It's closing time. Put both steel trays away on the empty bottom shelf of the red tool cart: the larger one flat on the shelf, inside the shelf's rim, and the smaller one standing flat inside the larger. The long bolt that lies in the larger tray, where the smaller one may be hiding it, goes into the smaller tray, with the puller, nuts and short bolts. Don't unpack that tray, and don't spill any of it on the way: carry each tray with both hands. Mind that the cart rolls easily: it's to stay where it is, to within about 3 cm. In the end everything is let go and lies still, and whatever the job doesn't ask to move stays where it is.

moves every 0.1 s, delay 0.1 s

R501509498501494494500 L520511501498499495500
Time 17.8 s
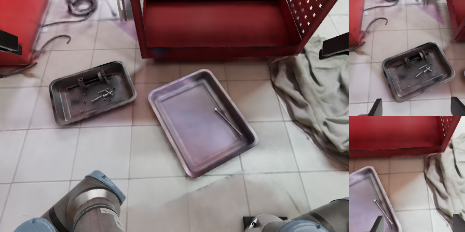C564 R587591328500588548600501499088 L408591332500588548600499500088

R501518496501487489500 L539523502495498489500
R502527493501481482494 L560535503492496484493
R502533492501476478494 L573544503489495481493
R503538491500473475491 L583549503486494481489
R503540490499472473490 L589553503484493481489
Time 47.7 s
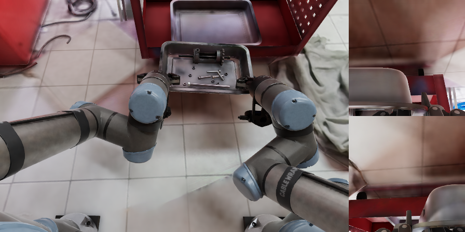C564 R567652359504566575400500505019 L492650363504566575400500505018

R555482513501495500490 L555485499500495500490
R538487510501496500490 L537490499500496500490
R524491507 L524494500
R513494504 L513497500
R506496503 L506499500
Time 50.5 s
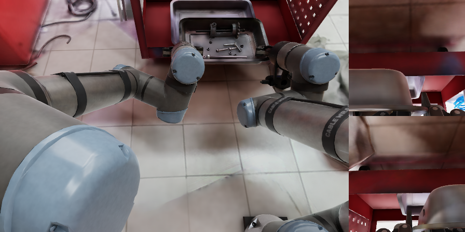C564 R583649392499562578400500499018 L507649392499563578400500499018

R499508577 L499507577
R499508574 L499507574
R499509572 L499507572
R499512567 L499511566
R499515562 L499514561
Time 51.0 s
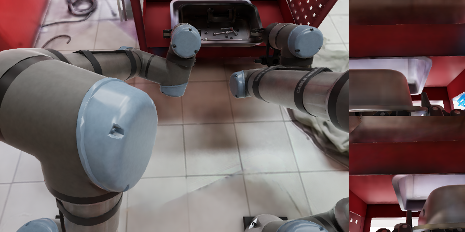C564 R583651415499561579400500499018 L507651415499561579400500499018

R499520555 L499518555
R500523551 L499522550
R500528540 L500526540
R500531532 L500530531
R500532521 L500531520
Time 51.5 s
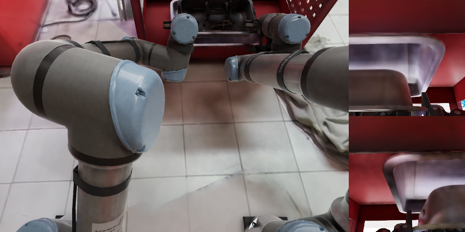C564 R583657431499561579400500499018 L507657431499561579400500499018

R501532513 L500530513
R501528507 L501527507
R501525504 L501523504
R501522502 L501520502
R501520502 L501519501
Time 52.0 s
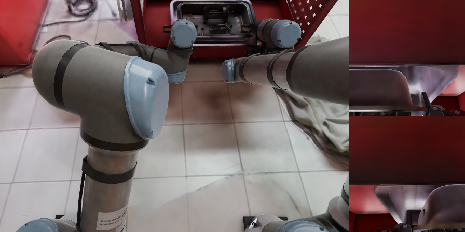C564 R583666435499561579400500499018 L507666434499562579400500499018

R501515501 L501513501
R501510501 L501509501
R501506501 L501505500
R501504501 L501503500
R501502501 L501501500
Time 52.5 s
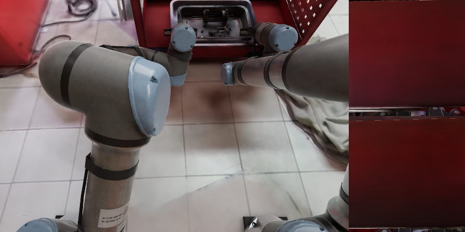C564 R583670435499561579400500499018 L507670435499561579400500499018

hold
hold
hold
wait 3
R499500499500500500514 L501499501500500500514
R497500499500500500508 L502499501500500500508
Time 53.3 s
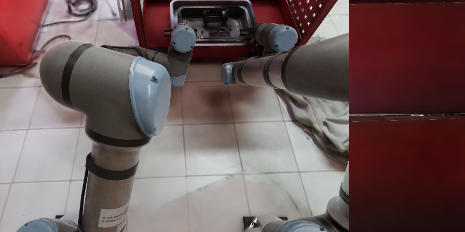C564 R583670435499561579400500499018 L507670435499561579400500499018

R497499499500500500508 L502498501500500500508
R496498499500500500508 L502498500500500500508
R497488499500500500507 L501488499
R500477498 L499478499
R499465485 L499465486
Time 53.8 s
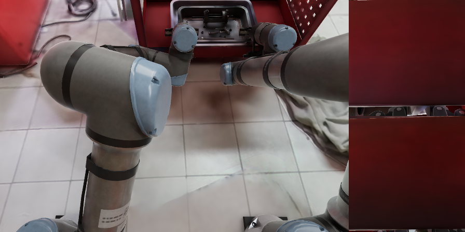C564 R582669435500561579400500499026 L508669435499561579400500499026

R499457472 L500455474
R500453454 L500452455
R500452440 L501452441
R501457425500500500519 L501457425500500500518
R501462413500500500519 L501462413500500500518
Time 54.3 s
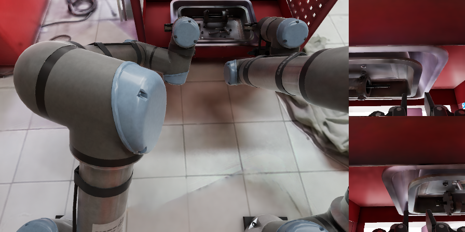C564 R582655424500561580400500499026 L508655424499561579400500499026

R502468407499500500534 L501467407500500500534
R502471405500500500534 L501471405500500500533
R502474411500500500540 L500473412500500500534
R502476419500500500531 L500475419500500500531
R501478431500500500536 L500477432500500500529
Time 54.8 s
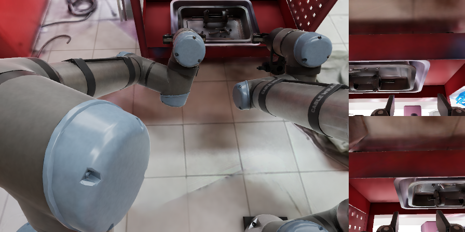C564 R582646400500561580400500500056 L509646399499561579400500499060

R501481441499500500528 L500480441500500500527
R500487458499500500521 L499486459500500500513
R500492473499500500513 L499491473500500500512
R500496485499500500506 L499496485
R500499492 L499498492
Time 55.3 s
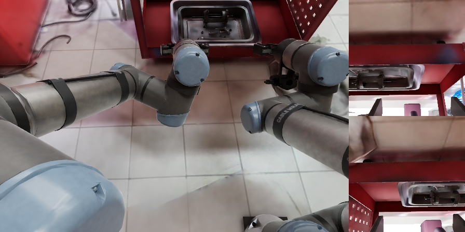C564 R582640384500561580400500500088 L509640384499561579400500499088

R500500496 L499500496
R500501497 L499501498
R500501498
hold
hold
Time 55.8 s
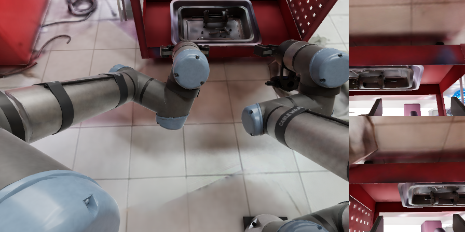C564 R582640383500561579400500500088 L508640382499561579400500499088

hold
hold
hold
hold
hold
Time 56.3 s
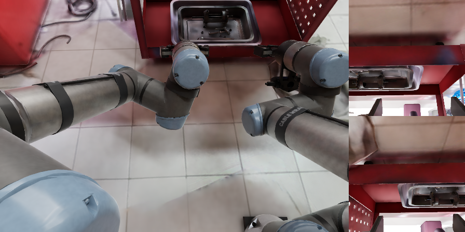C564 R582640383500561579400500500088 L508640382499561579400500499088

hold
hold
hold
hold
hold
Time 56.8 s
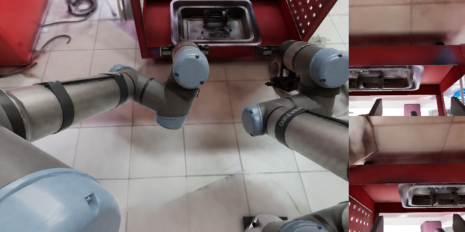C564 R582640383500561579400500500088 L508640382499561579400500499088

hold
hold
hold
hold
hold
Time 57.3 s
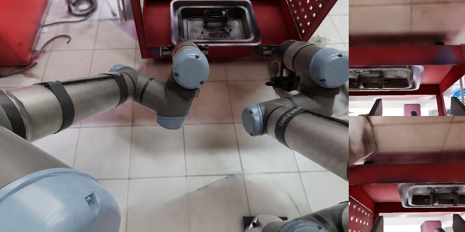C564 R582640383500561579400500500088 L508640382499561579400500499088

done
